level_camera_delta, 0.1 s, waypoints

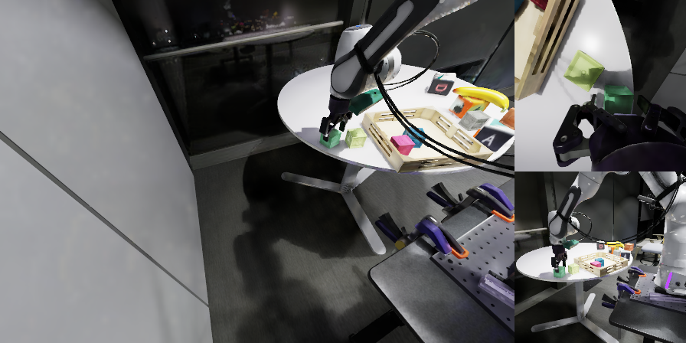R 254 502 645, 1 100 -1, -80 0 -60, 88. Camera 543, -6 72 69, 100 8 0

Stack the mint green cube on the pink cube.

R492509508501502501500
